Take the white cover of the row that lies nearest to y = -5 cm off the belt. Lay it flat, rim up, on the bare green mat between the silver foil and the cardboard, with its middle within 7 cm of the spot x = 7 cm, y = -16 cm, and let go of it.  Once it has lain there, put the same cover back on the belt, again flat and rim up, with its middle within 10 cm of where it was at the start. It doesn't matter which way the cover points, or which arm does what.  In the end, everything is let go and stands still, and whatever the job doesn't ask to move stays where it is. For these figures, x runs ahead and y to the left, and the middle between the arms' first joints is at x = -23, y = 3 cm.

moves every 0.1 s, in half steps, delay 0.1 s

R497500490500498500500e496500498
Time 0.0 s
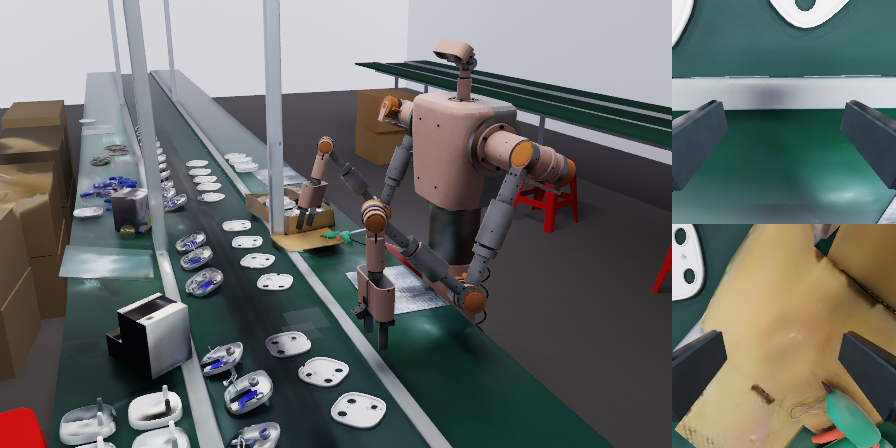C520 R469695780473596492536518592078e542687794 L525694580503600500465501594078e583673594

R487502467498492498500e485496493 L504502498
R475504432494486497500e472492483 L504502498
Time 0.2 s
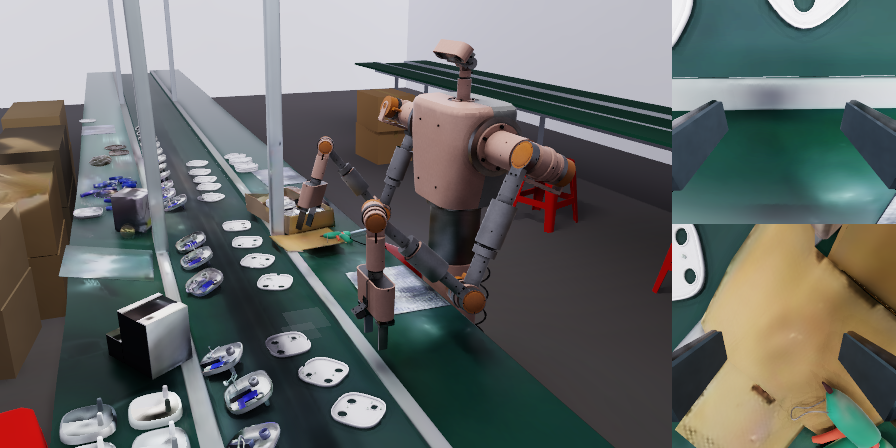C520 R469695779473596492535518592078e541687794 L525694580503600500465501594078e583673594

R466504399491478495500e459486472
R463500369491472495500e444480465
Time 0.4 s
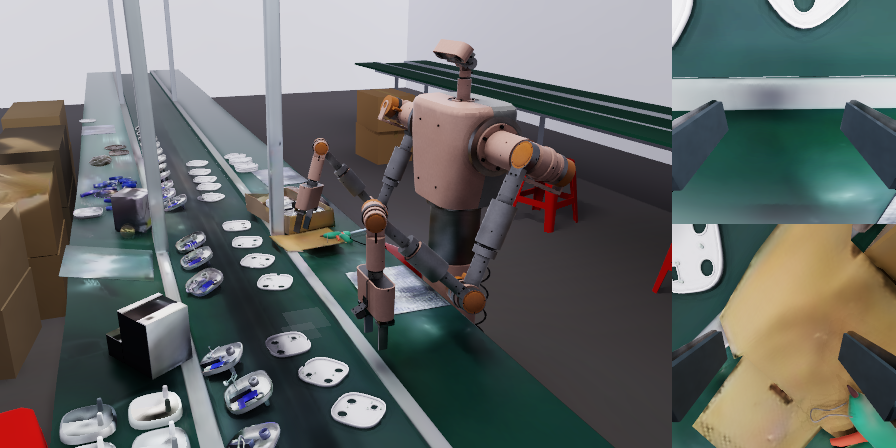C520 R466696771476596488530519593078e538686792 L525694580503600500465501594078e583673594

R465496349491468493500e436474460
R469496336493464491500e427466455
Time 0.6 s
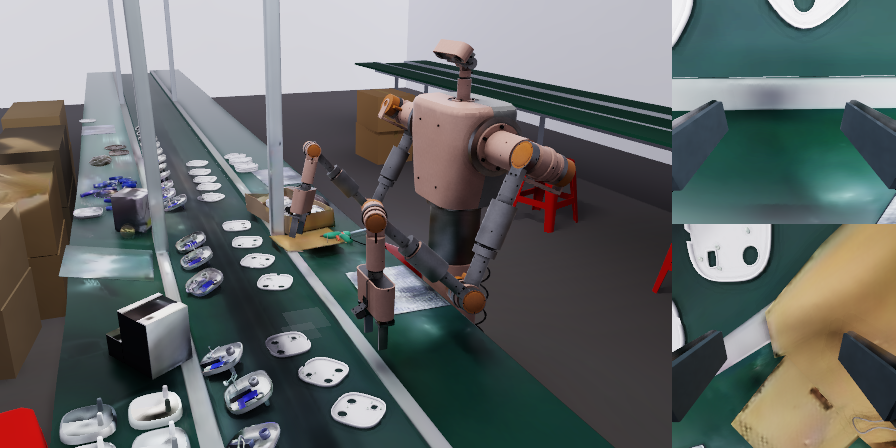C520 R463696757479596482521522595078e532684788 L525694580503600500465501594078e583673594

R477494331497464490500e425458451
R486494341503466492500e425452451
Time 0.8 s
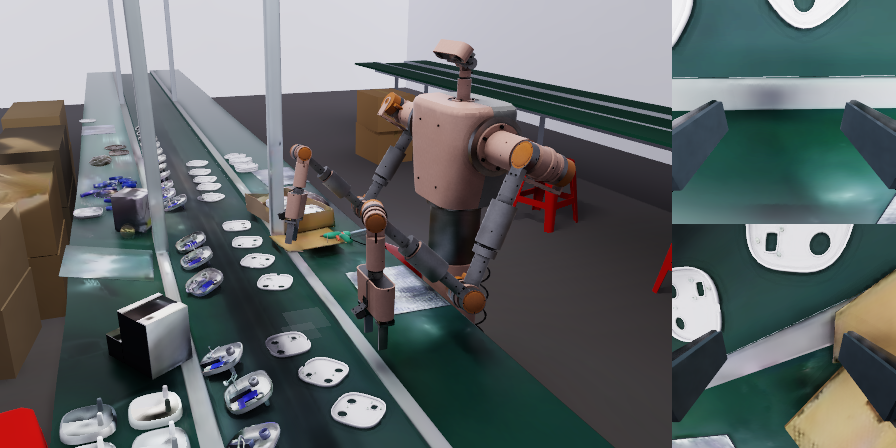C520 R460695740485596478509524597078e525680783 L525694580503600500465501594078e583673594

R493496354507468491500e425446451
R499500369511470493500e425440453
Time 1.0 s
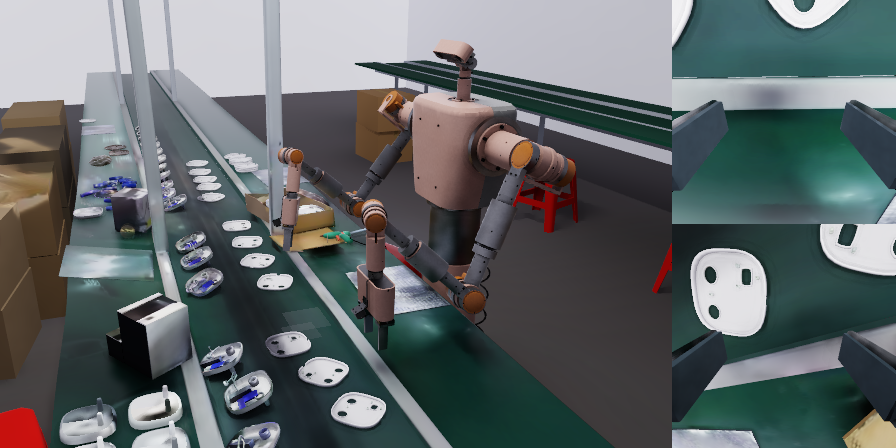C520 R459694723491597477498523597078e517675778 L525694580503600500465501594078e583673594

R499504390516476494500e429436457
R495508414519482494500e435434458
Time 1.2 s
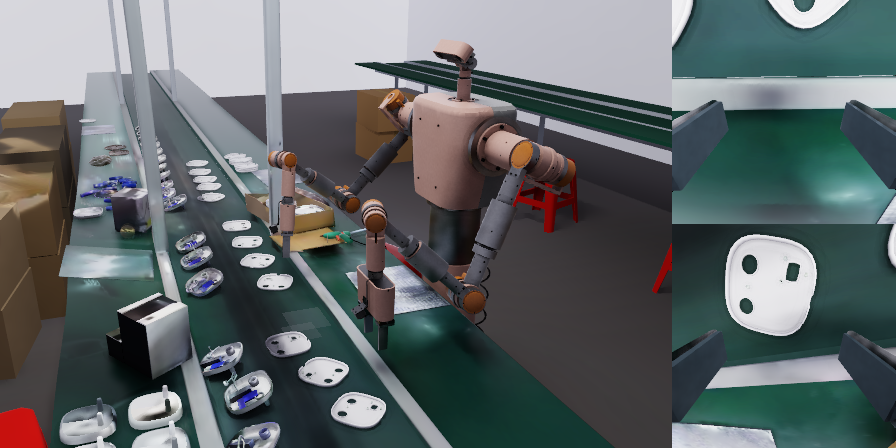C520 R459694710496598481489519598078e510669773 L525694580503600500465501594078e583673594

R490508437520488496500e442434462
R484508457520494498500e451438469
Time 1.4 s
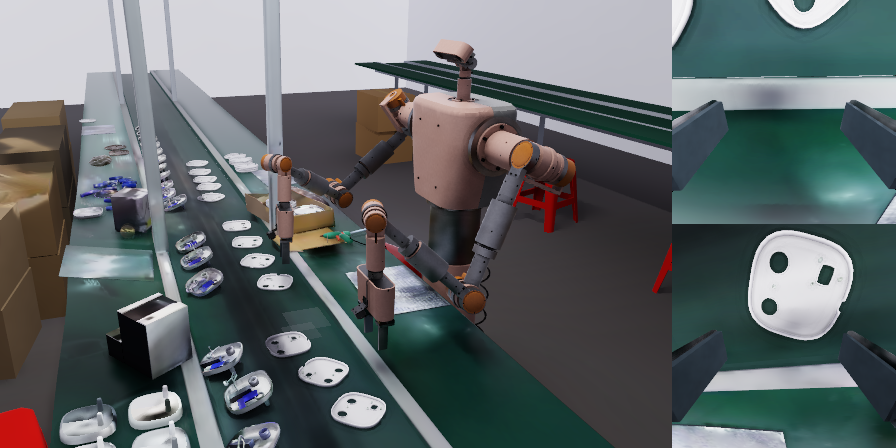C520 R459695702499599487484513598078e504662769 L525694580503600500465501594078e583673594

R479508474518498498500e459442474
R478506486514500501500e468452479
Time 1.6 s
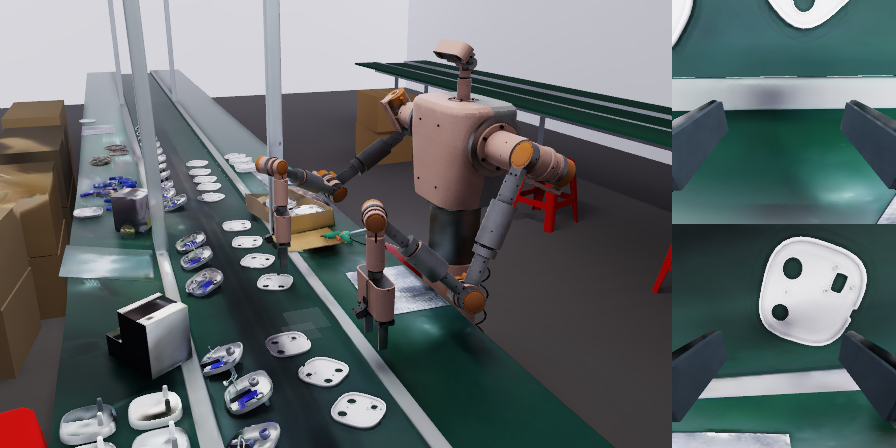C520 R457696698500600493482506598078e499656765 L525694580503600500465501594078e583673594

R481504494512500501500e476466486
R486504499508502499500e485478491
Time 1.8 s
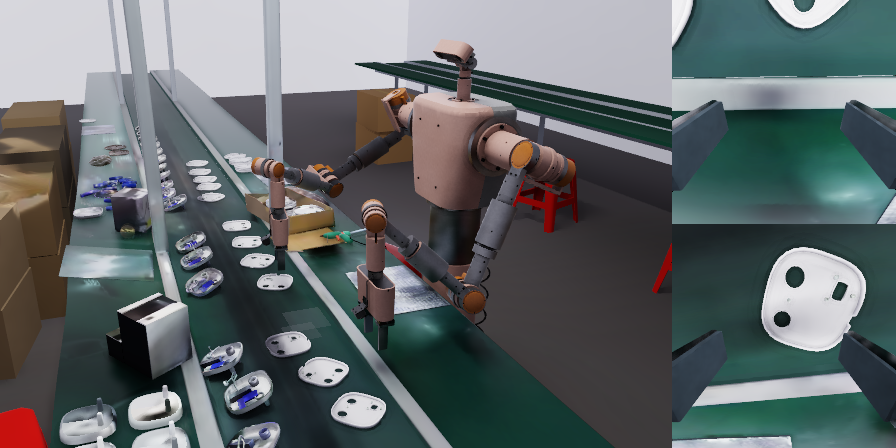C520 R455696696500600498481502598078e496652763 L525694580503600500465501594078e583673594

R494502503e494492499
R498504504
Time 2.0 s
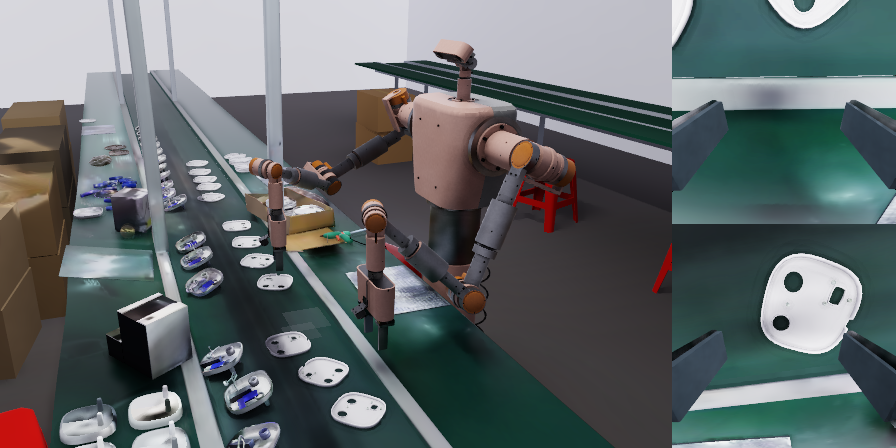C520 R455696696500600500481500598078e495650762 L525694580503600500465501594078e583673594

R498504502
R496504502
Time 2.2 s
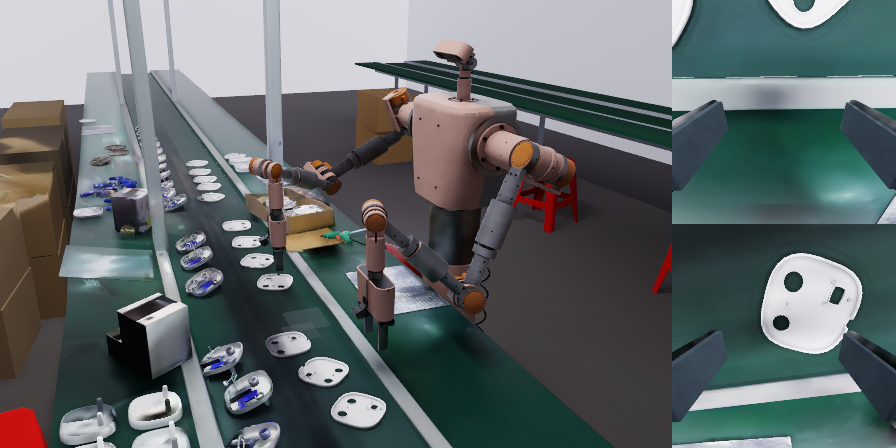C520 R455696696500600500482500598078e495650762 L525694580503600500465501594078e583673594

R498504504
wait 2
R491518491500510500500e501496494
R477554472500532500500e508490477
R470582465500548500500e513486467
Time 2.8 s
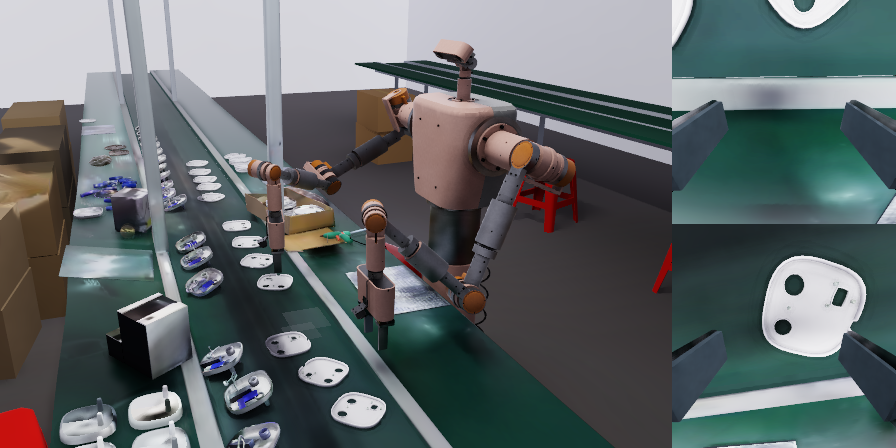C520 R453699694500600500489500599078e495649761 L525694580503600500465501594078e583673594

R479570474502538500500e511488471
R493532491502514500500e505494485
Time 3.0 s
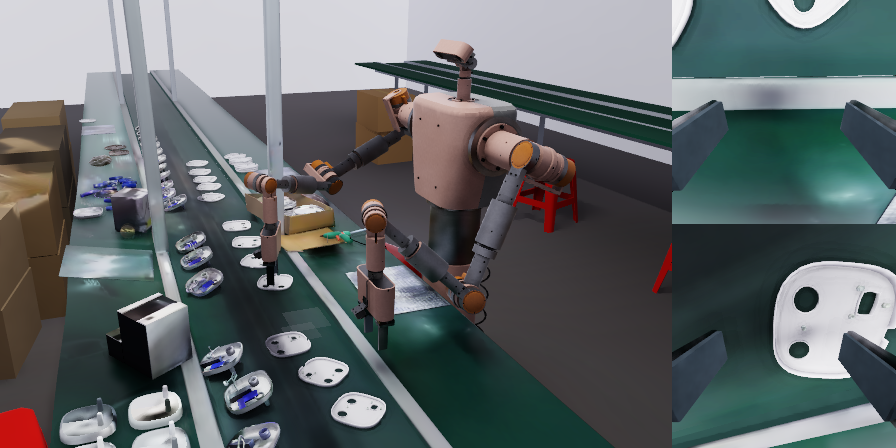C520 R450708691500600500506500600078e496648758 L525694580503600500465501594078e583673594

R500506496
hold
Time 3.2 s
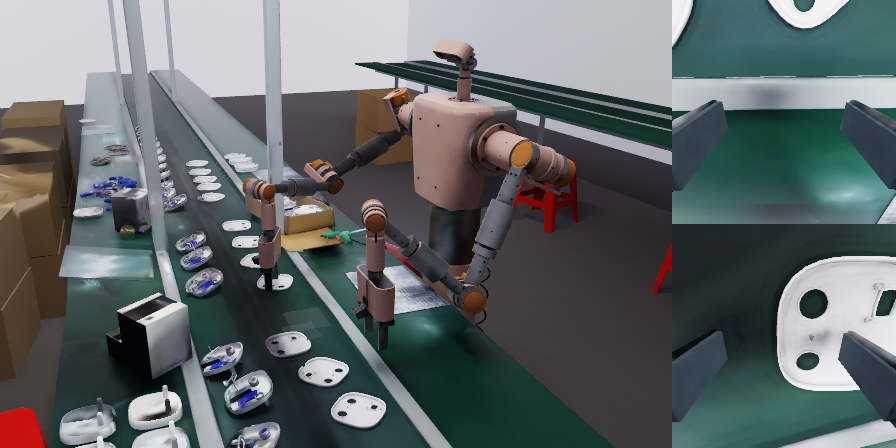C520 R449710691500600501510499599078e497647757 L525694580503600500465501594078e583673594

hold
hold
R500504500500500500460
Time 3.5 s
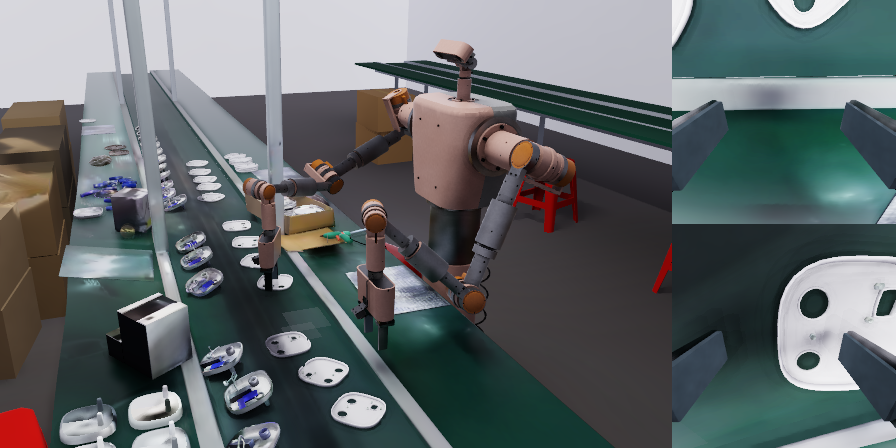C520 R449710690500600501510499599078e497647757 L525694580503600500465501594078e583673594

R500506498500500500460
R500508498500500500460
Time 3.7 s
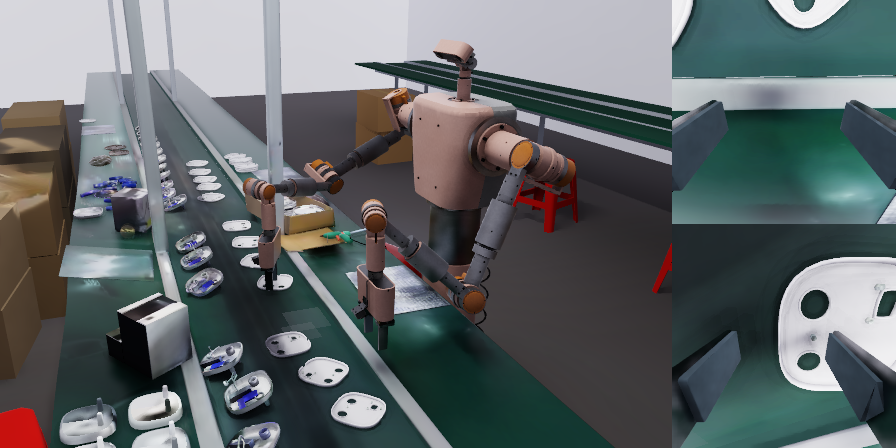C520 R449710690500600501510499599051e497647757 L525694580503600500465501594078e583673594

R500508496500500500476
R500506498500500500490
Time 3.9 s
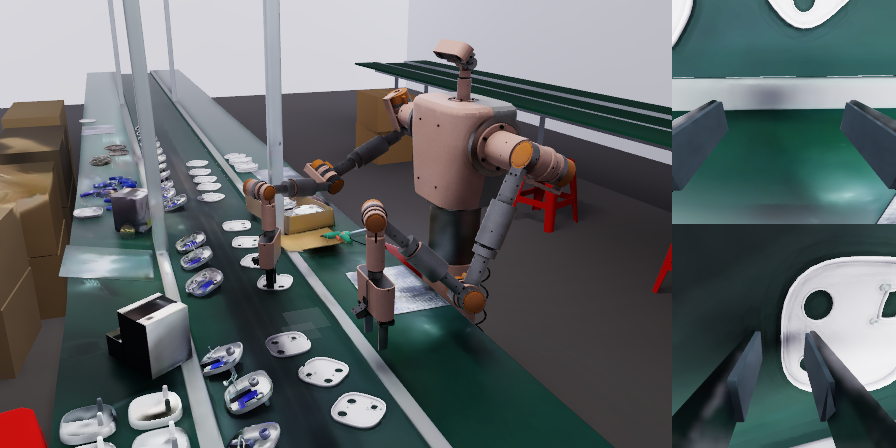C520 R449711690500600501510499599025e497647757 L525694580503600500465501594078e583673594

R500504498
R500504500
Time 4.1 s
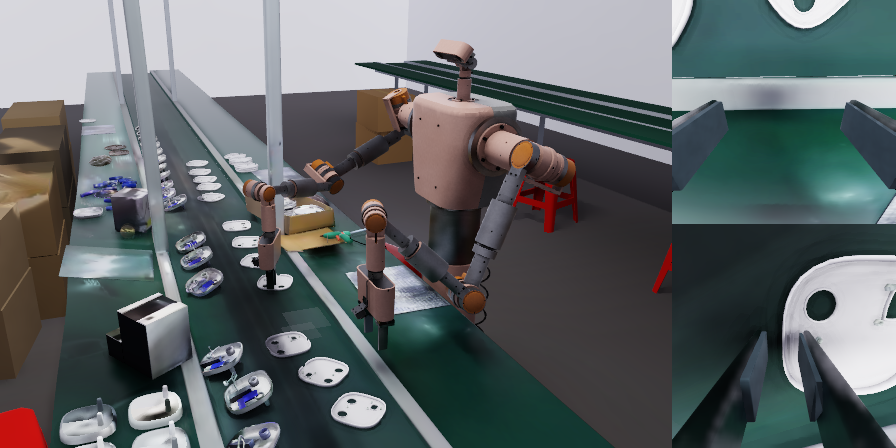C520 R449711690500600501510499599020e497647756 L525694580503600500465501594078e583673594

R500506500
R500506500
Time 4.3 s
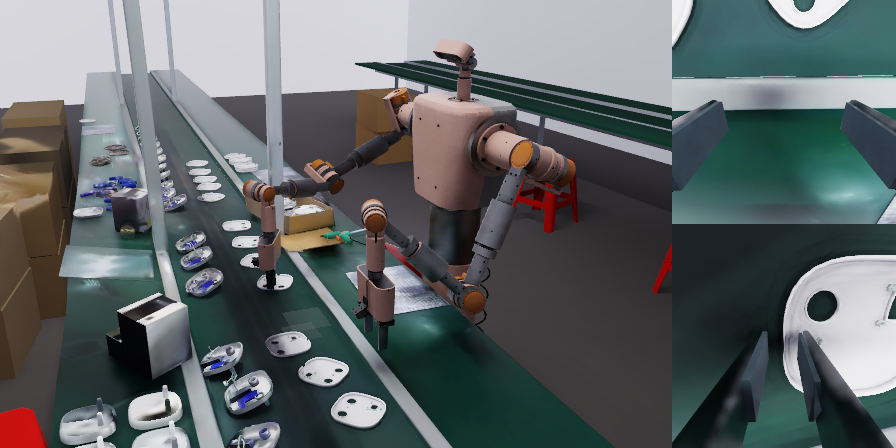C520 R449712689500600500510500599020e497647756 L525694580503600500465501594078e583673594

R500504500
R502504500
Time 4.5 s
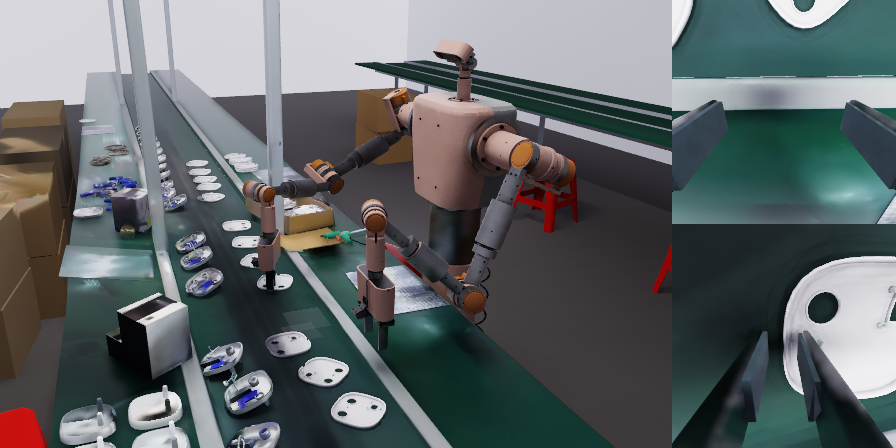C520 R449712689500600500510500599020e497647756 L525694580503600500465501594078e583673594

R502506500
R500506500
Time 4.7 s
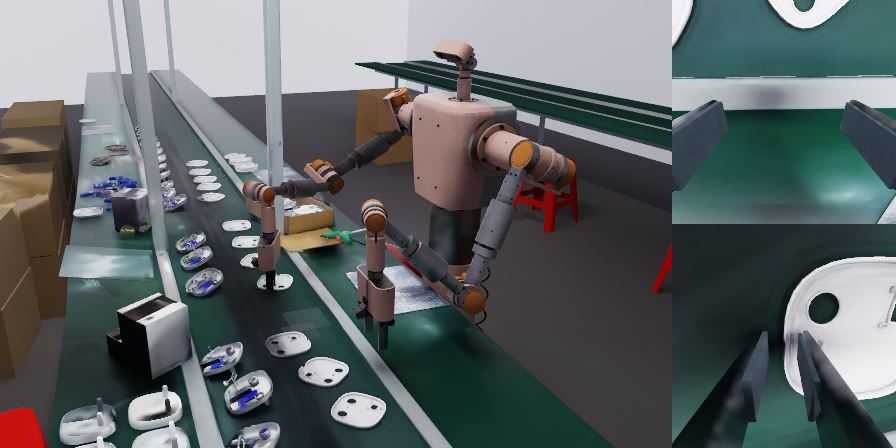C520 R449712689500600500510500599020e497647756 L525694580503600500465501594078e583673594

R500506500
R500506500
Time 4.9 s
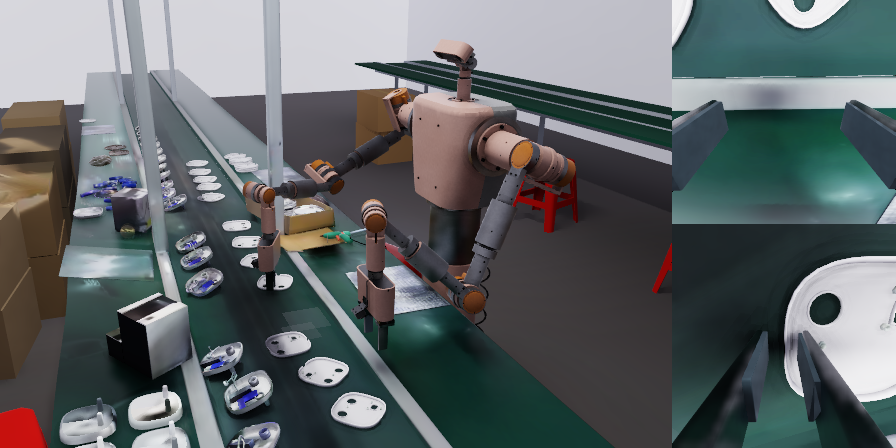C520 R449713689500600500510500599019e497647756 L525694580503600500465501594078e583673594

R500504500
hold
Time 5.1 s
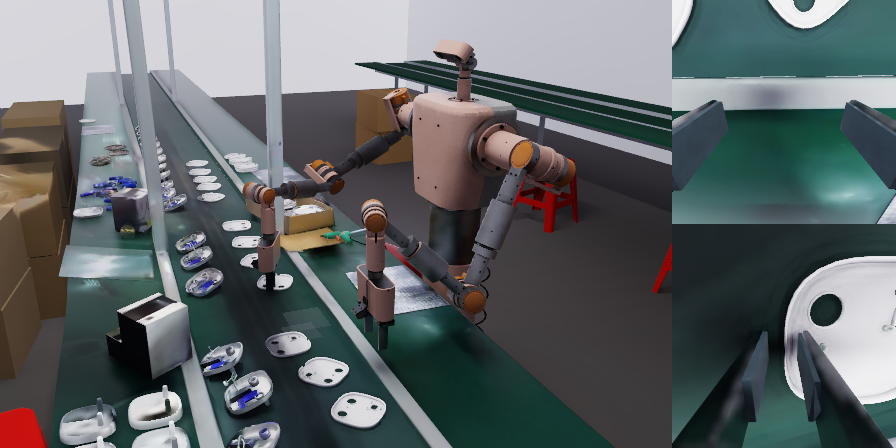C520 R449713689500600500510500599019e497647756 L525694580503600500465501594078e583673594

hold
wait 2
R500504500500500500492
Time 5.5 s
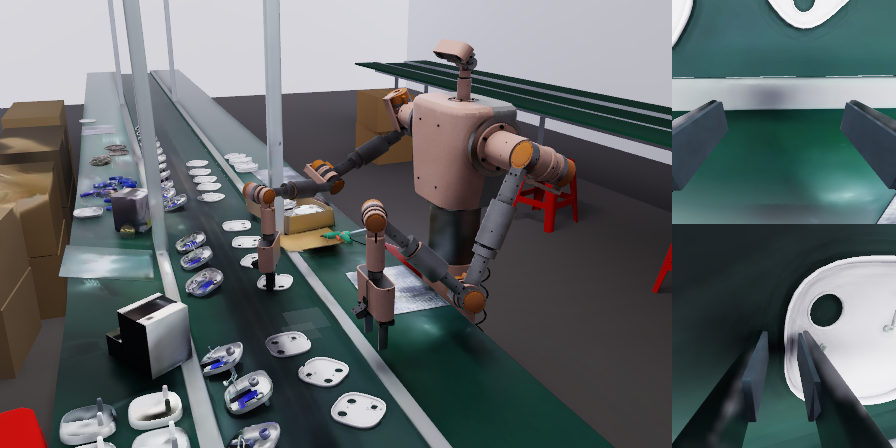C520 R449713689500600500510500599019e497647756 L525694580503600500465501594078e583673594

R500508500500500500492
R500506502500500500485
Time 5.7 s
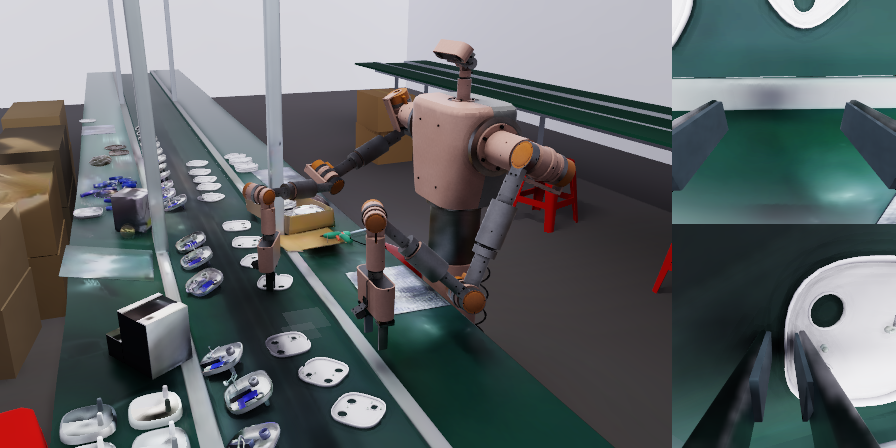C520 R449714689500600500510500599014e497647756 L525694580503600500465501594078e583673594

R502502502500500500487
R500500500
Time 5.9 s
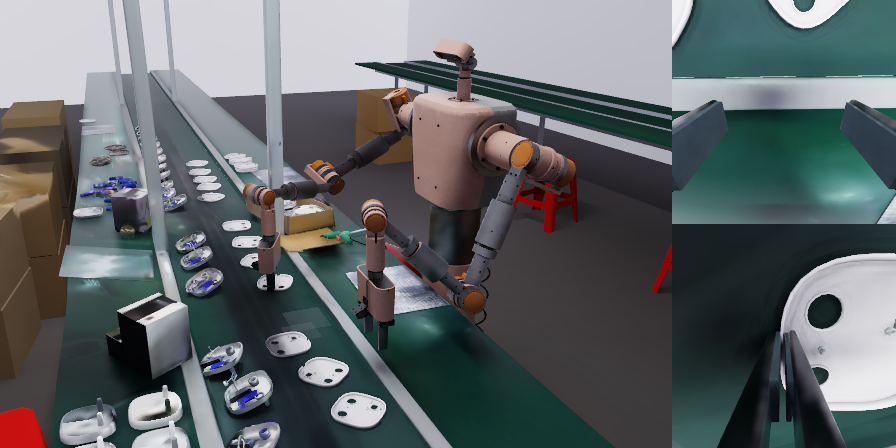C520 R449714689500600500510500600002e497648756 L525694580503600500465501594078e583673594

hold
hold
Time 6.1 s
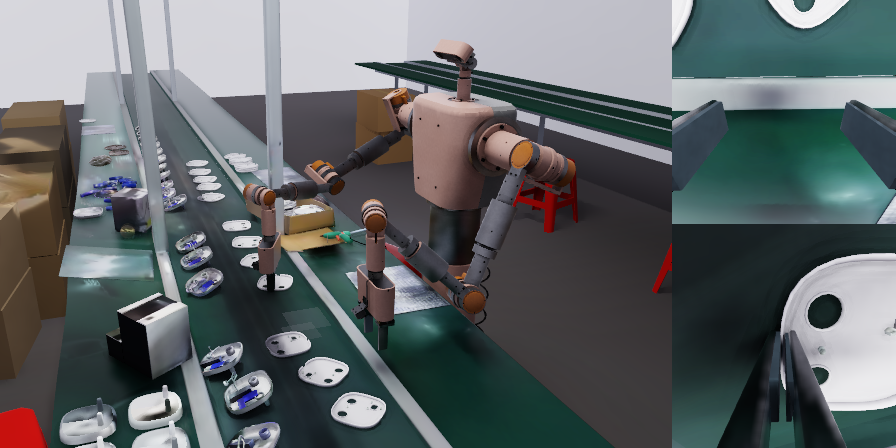C520 R449714689499600500510500600002e497648756 L525694580503600500465501594078e583673594

R500488500
R500476500
R500472500
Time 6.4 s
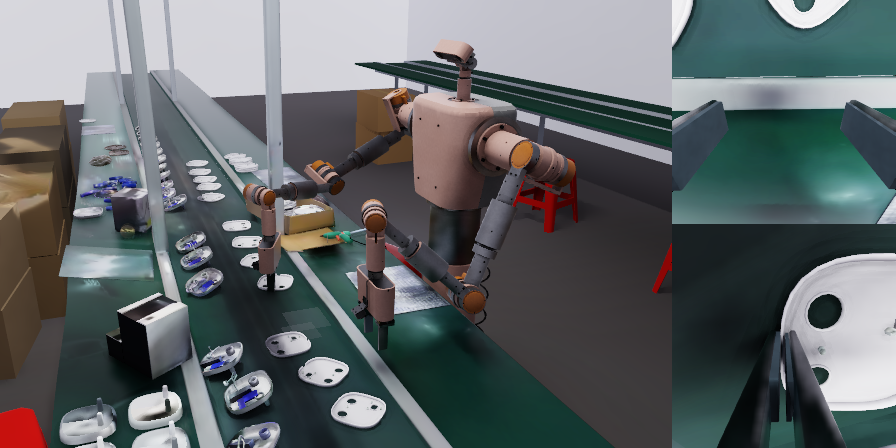C520 R449714689500600501510499600002e497648756 L525694580503600500465501594078e583673594

R500470498
R500470498
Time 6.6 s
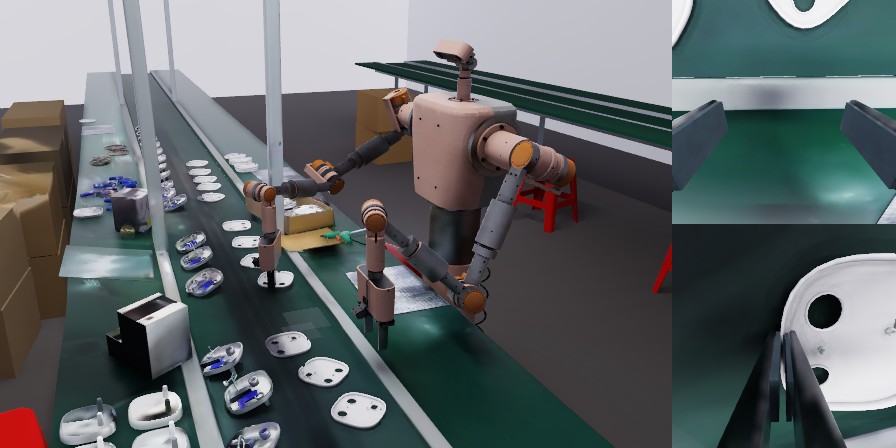C520 R449711689500600501509499600002e497647756 L525694580503600500465501594078e583673594

R498468498
R498468500
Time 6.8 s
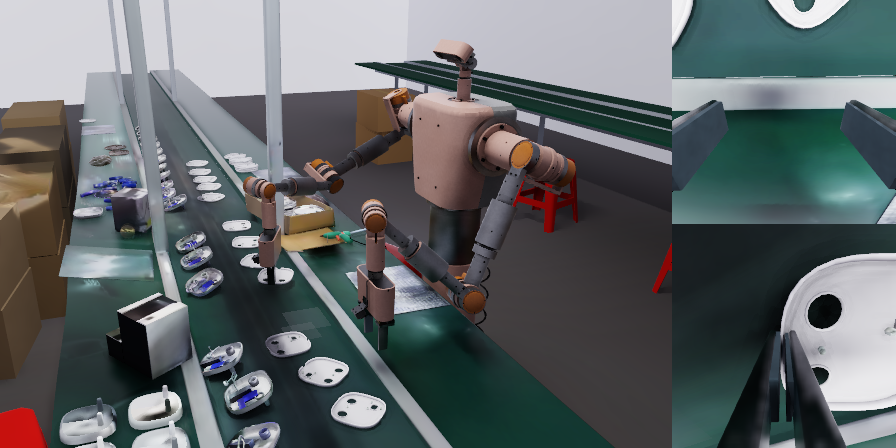C520 R449708689500600501509499600002e496646756 L525694580503600500465501594078e583673594

R498468500
R500478498
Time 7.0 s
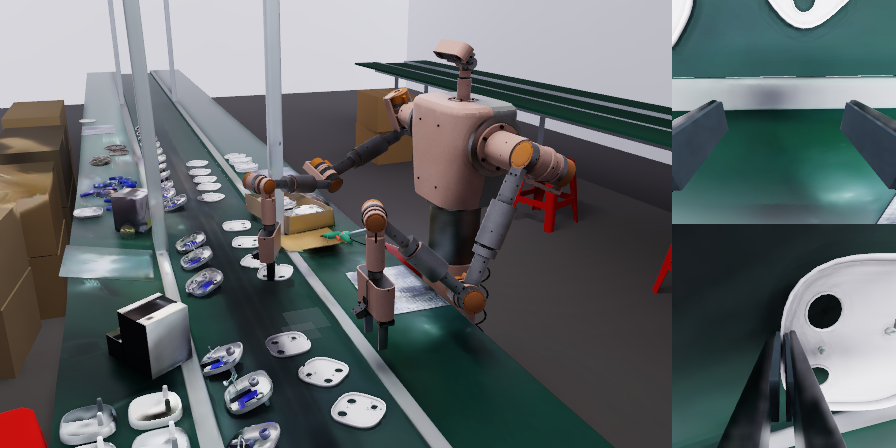C520 R449705689500600501510499600002e496645756 L525694580503600500465501594078e583673594

R500490498
hold
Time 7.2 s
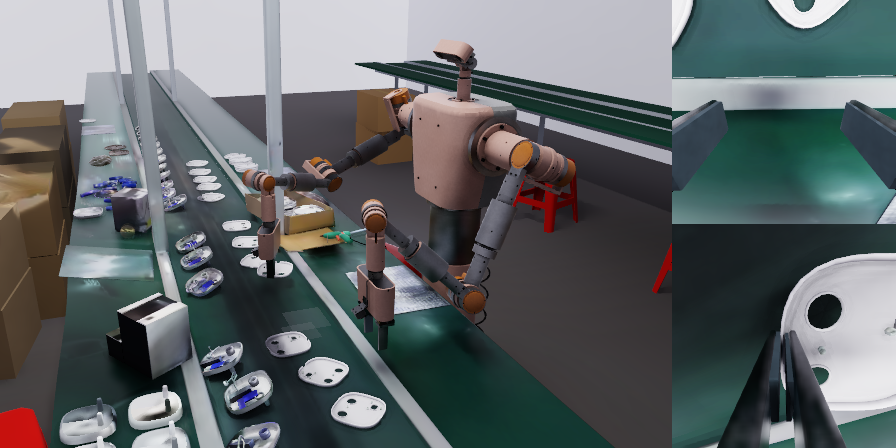C520 R449703689499600501510499600002e495645756 L525694580503600500465501594078e583673594

hold
hold
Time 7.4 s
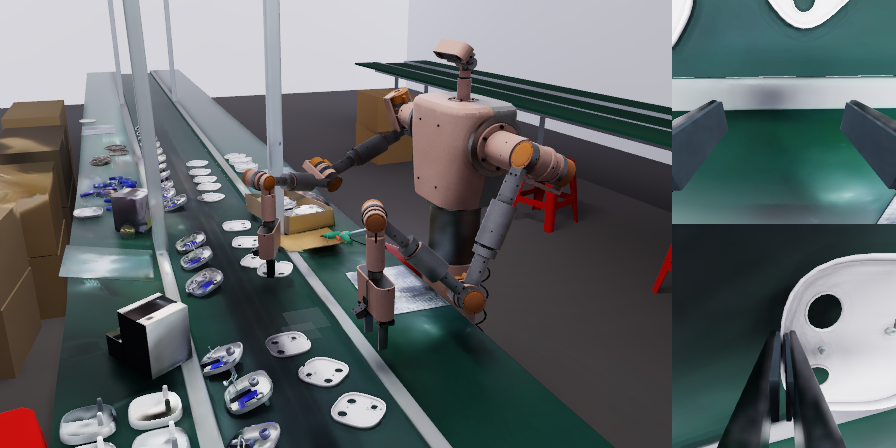C520 R449703689499600501510499600002e495645756 L525694580503600500465501594078e583673594

hold
R504500500e500502502
R512498503498496500498e503512508
R527498507498492500498e508524515
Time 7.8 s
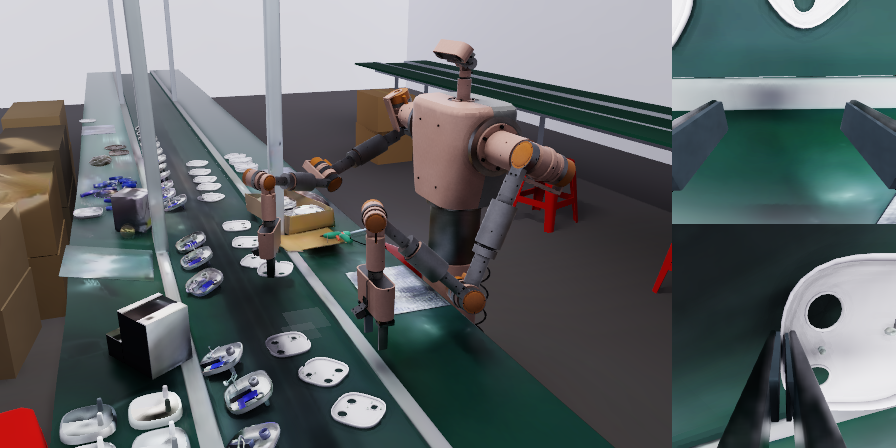C520 R450702689499600500509500600002e496645756 L525694580503600500465501594078e583673594

R543500512498490500498e512536523
R558502516498486500498e517544528
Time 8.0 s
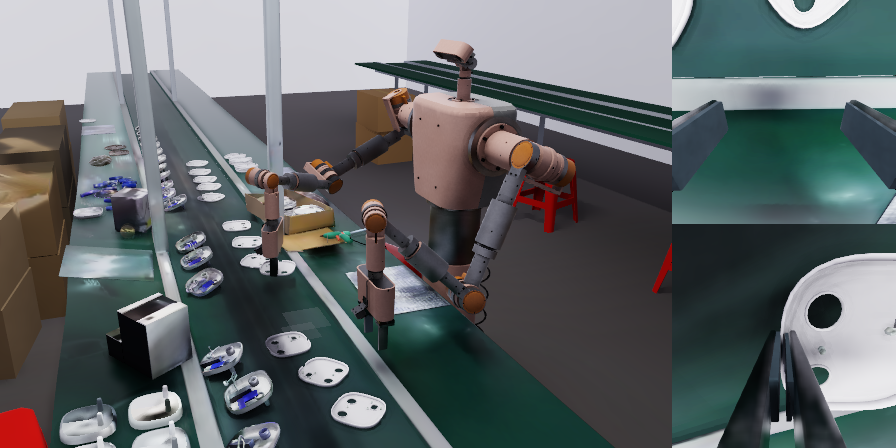C520 R453702690499600499506501600002e496648758 L525694580503600500465501594078e583673594

R573502523500484500498e522550534
R588502531500480500498e526556542
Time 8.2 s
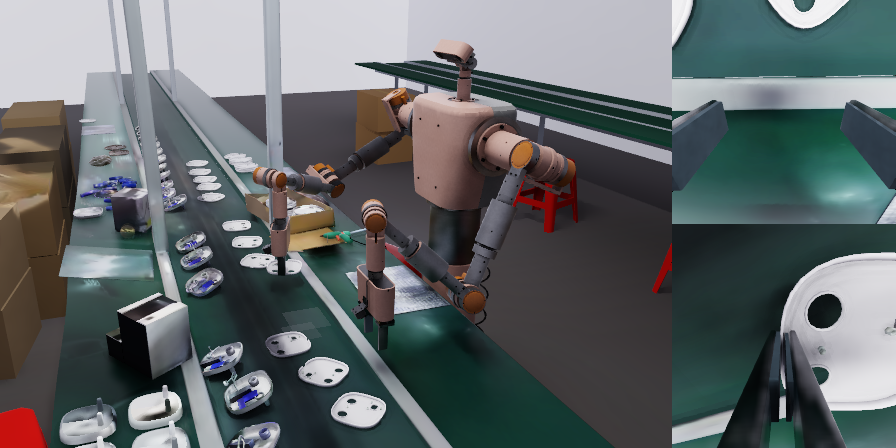C520 R459702692499600499501501600002e498653762 L525694580503600500465501594078e583673594

R598504538500476500498e531560547
R607506547500476500498e535560551
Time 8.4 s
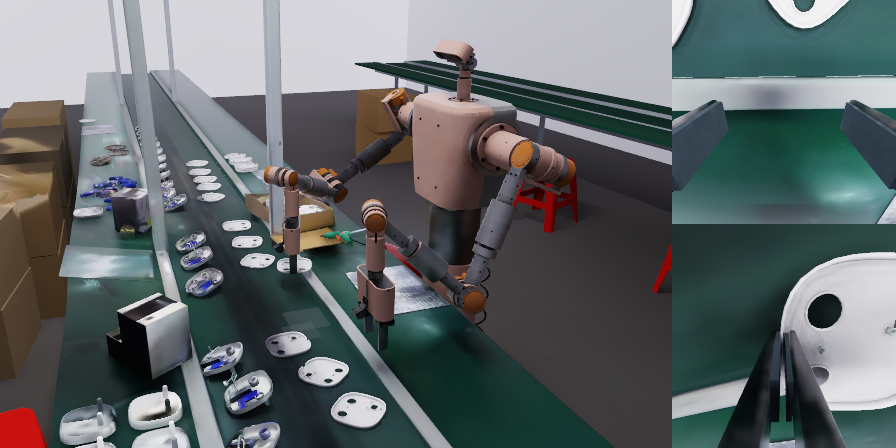C520 R469702695499600499494501600002e501659766 L525694580503600500465501594078e583673594

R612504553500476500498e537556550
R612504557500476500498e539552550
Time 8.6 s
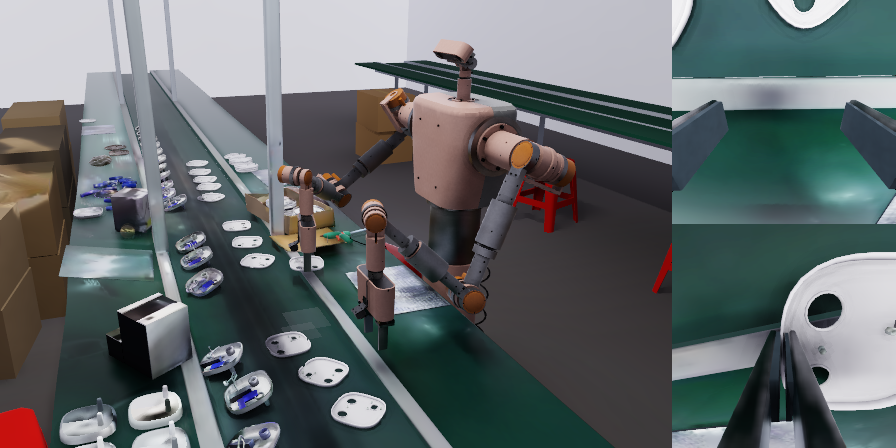C520 R480702700499600499485501599002e504665771 L525694580503600500465501594078e583673594

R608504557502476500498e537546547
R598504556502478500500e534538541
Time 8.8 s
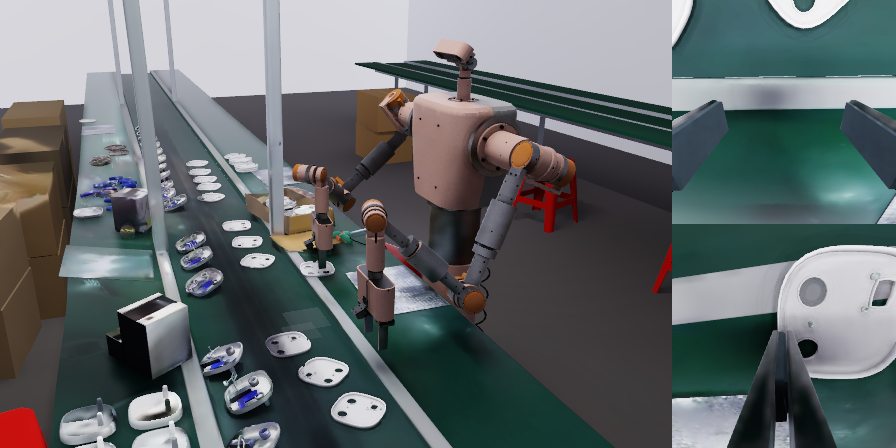C520 R491702706500600499477501597000e508670776 L525694580503600500465501594078e583673594

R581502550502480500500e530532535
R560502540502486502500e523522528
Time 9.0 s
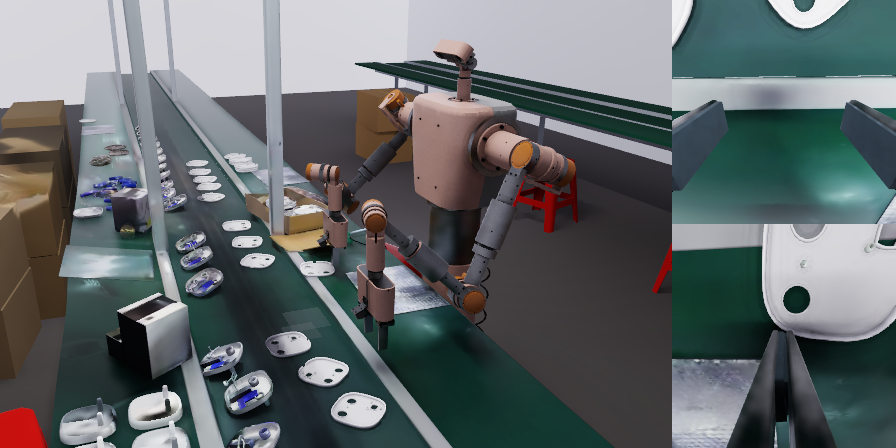C520 R501702711500600500469500595000e511673779 L525694580503600500465501594078e583673594

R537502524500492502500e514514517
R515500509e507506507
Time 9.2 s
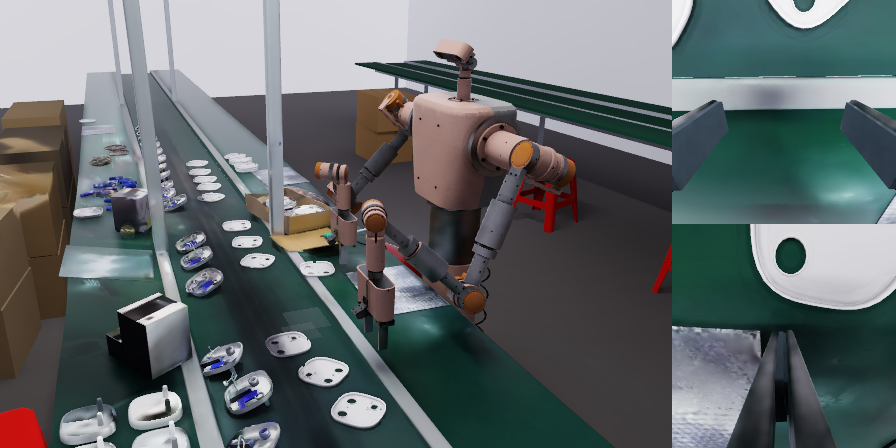C520 R506702715499600500465500594000e513675782 L525694580503600500465501594078e583673594

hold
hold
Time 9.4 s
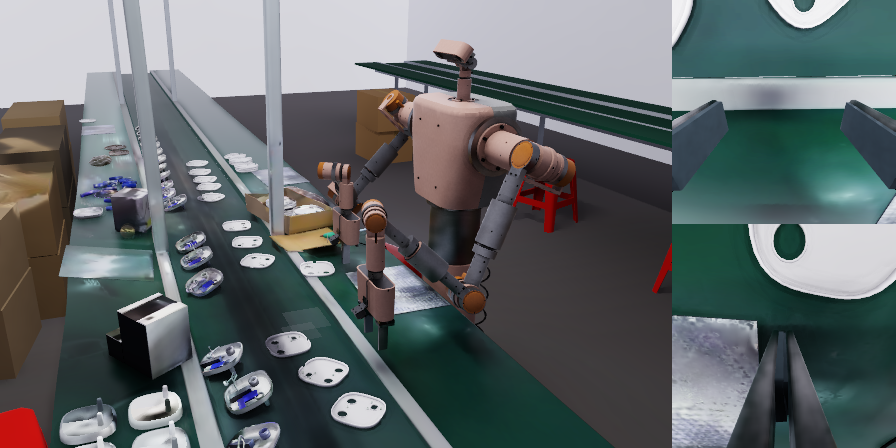C520 R507702715499600500464500593000e514676782 L525694580503600500465501594078e583673594

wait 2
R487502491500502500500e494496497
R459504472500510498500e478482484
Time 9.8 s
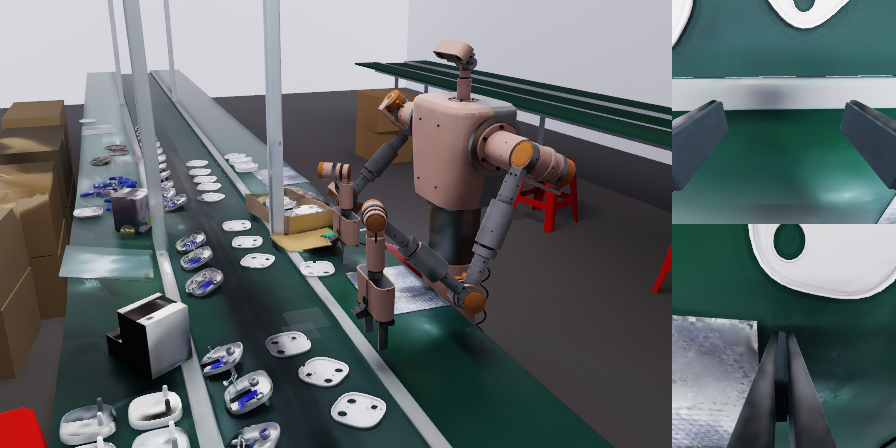C520 R507703715499600500465500593000e514675782 L525694580503600500465501594078e583673594

R427506453500518498500e463468472
R406506443500522500500e456458464
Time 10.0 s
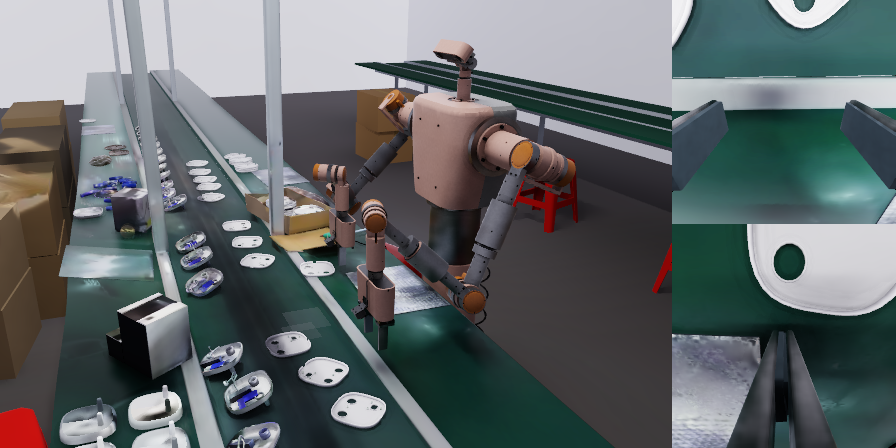C520 R502704712500600501469499595000e511674781 L525694580503600500465501594078e583673594

R413504451500520500500e461460468
R440500468500514502500e472470477
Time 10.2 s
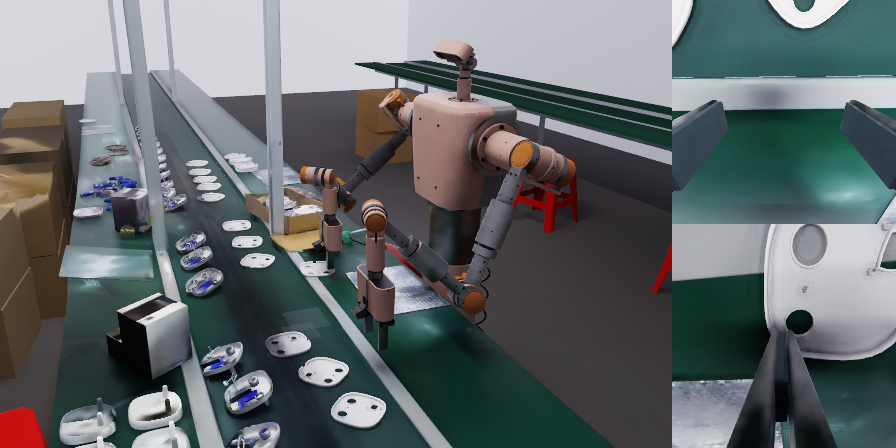C520 R493704707500600500476500597000e507670778 L525694580503600500465501594078e583673594

R475500487e487486489
R494500497
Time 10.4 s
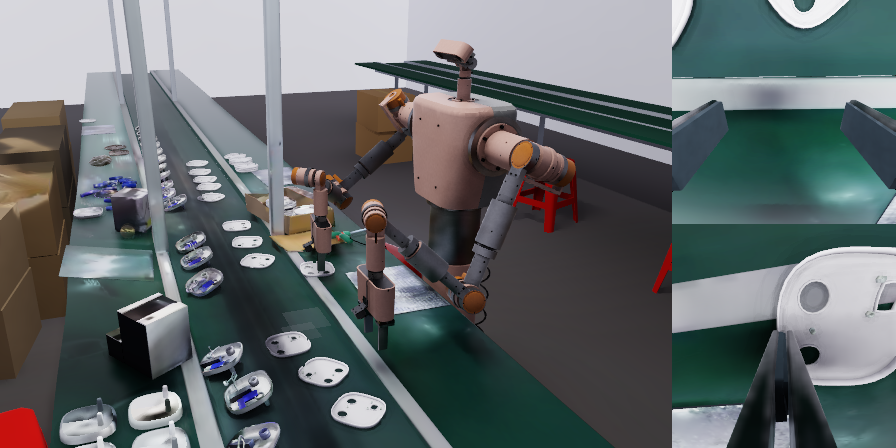C520 R487704704499600500480500598000e505667776 L525694580503600500465501594078e583673594

hold
hold
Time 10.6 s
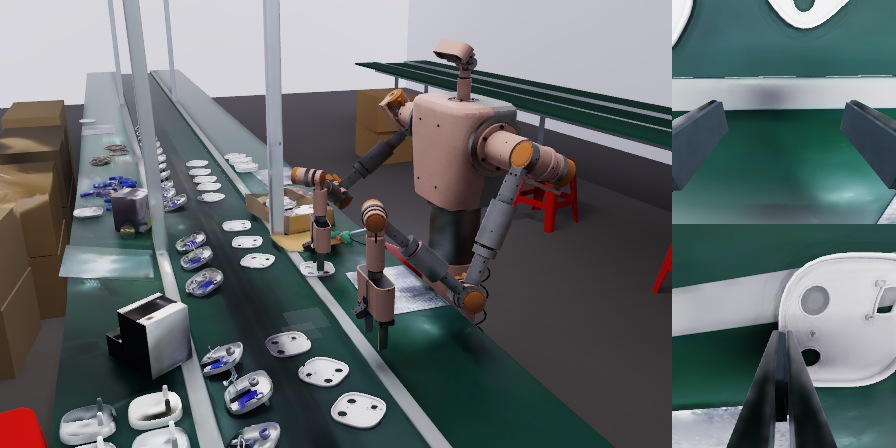C520 R487704704499600500481500598000e504667775 L525694580503600500465501594078e583673594

hold
R498504500500500500519
R498506498500500500519
R498508498500500500508
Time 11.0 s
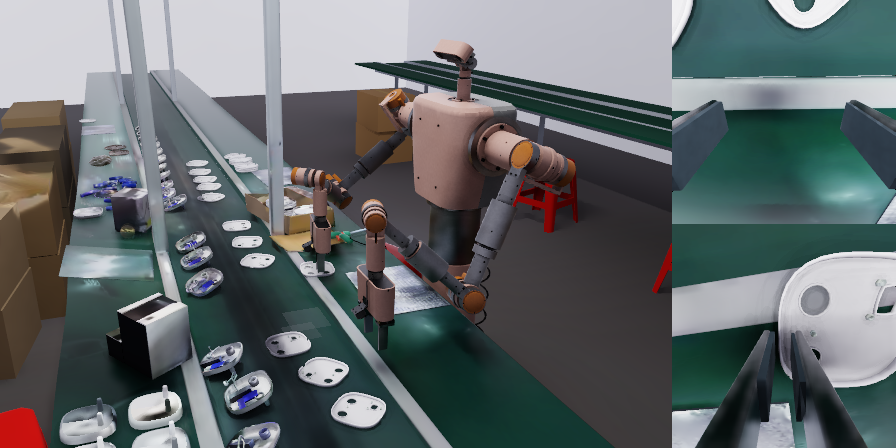C520 R487704704499600500481500598014e504667775 L525694580503600500465501594078e583673594

R498508498
R500506498
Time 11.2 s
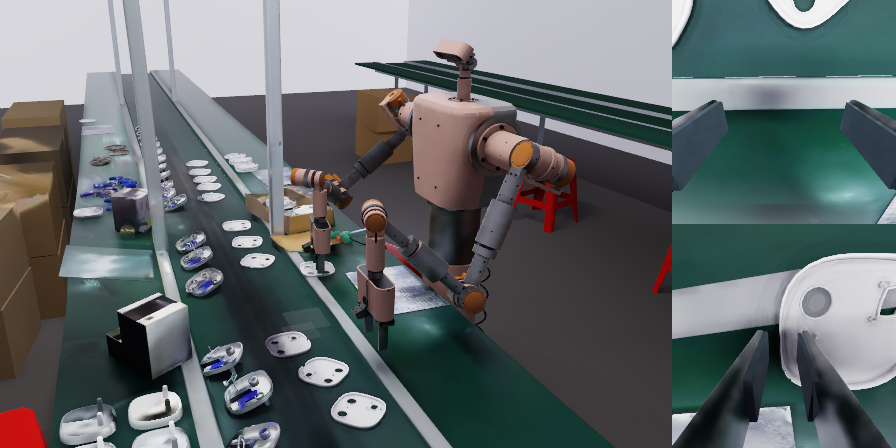C520 R487705703499600500481500598019e504667775 L525694580503600500465501594078e583673594

R500504498
R500504500e490494505
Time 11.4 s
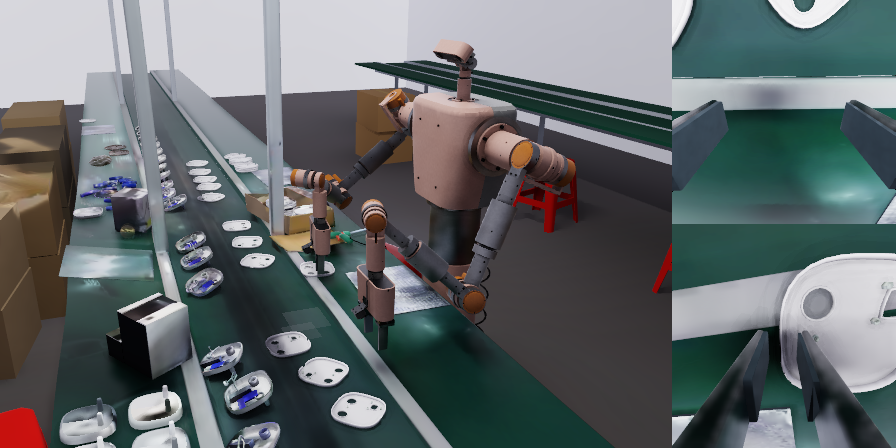C520 R487705703499600500481500598019e504667776 L525694580503600500465501594078e583673594

R500504500e489494507
R498506500
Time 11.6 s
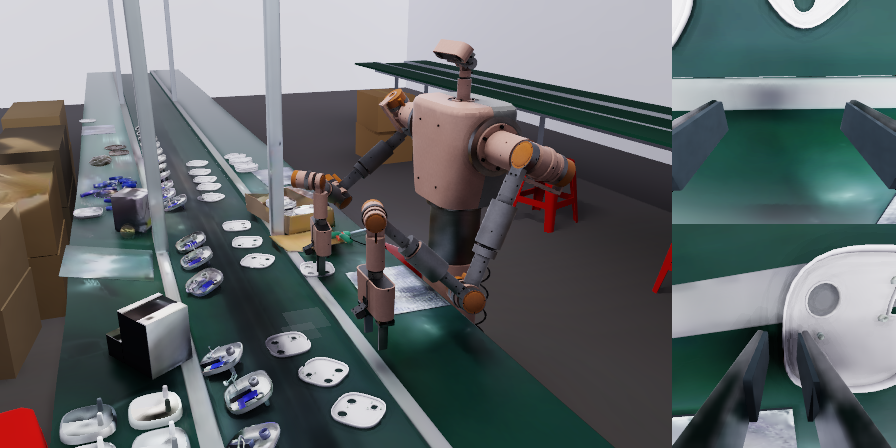C520 R488706703499600500480500598019e504667776 L525694580503600500465501594078e583673594

R498506500
R500504500
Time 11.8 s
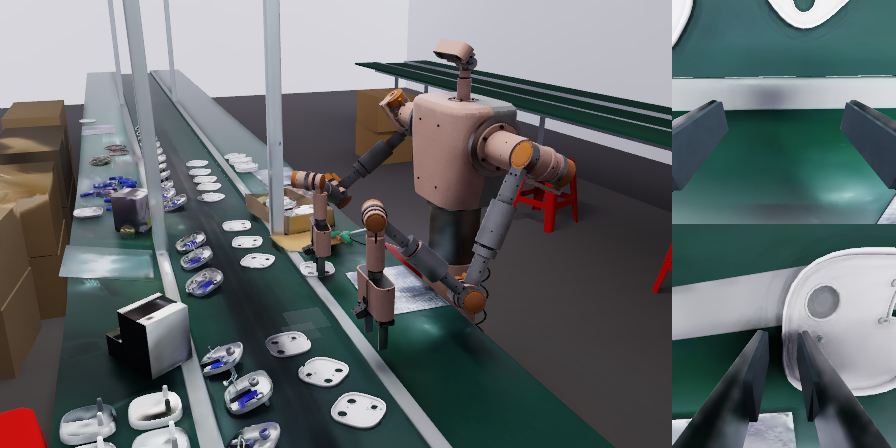C520 R487707703499600500480500598019e504667776 L525694580503600500465501594078e583673594

R500504500
R500506500
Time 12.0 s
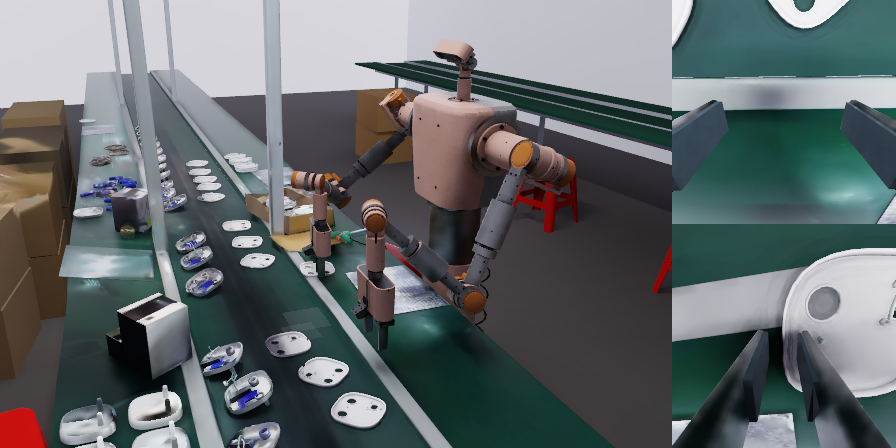C520 R487707703499600500480500598019e504667776 L525694580503600500465501594078e583673594

R500506500
R500504500
